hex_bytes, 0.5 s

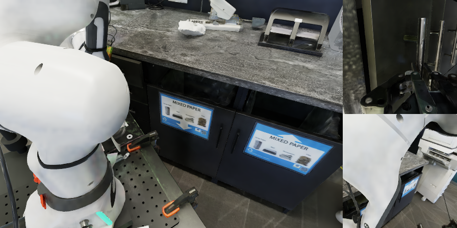R -295 537 847, 31 71 63, -31 71 -64, 13. Camera 436, 0 70 71, 100 0 0

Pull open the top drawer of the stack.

7FEB884FF5948087FEFFF
